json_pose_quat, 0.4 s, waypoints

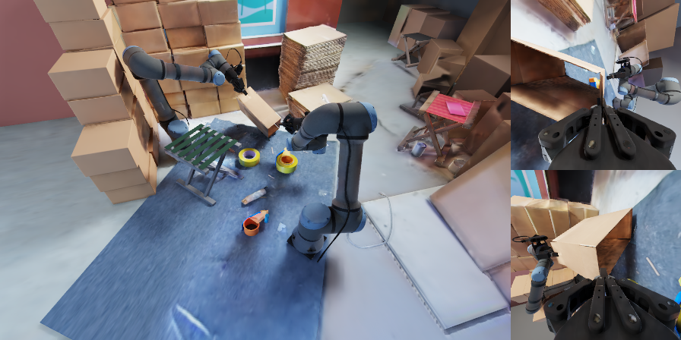R 437 26 217, -2 92 -38, 3 -38 -92, 0. L 420 304 328, 4 -82 -57, -17 -57 80, 3. Camera -573 -646 1034, 53 46 -71, 66 -75 0
{"right": {"position": [0.437, 0.026, 0.217], "rotation": [0.557, -0.831, -0.017, 0.003], "gripper": 0.000}, "left": {"position": [0.420, 0.304, 0.328], "rotation": [0.459, 0.884, -0.067, 0.059], "gripper": 0.003}}

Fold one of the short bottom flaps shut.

{"right": {"position": [0.461, -0.022, 0.265], "rotation": [0.646, -0.763, 0.002, 0.000]}, "left": {"position": [0.445, 0.301, 0.399], "rotation": [0.504, 0.853, -0.117, 0.068], "gripper": 0.000}}
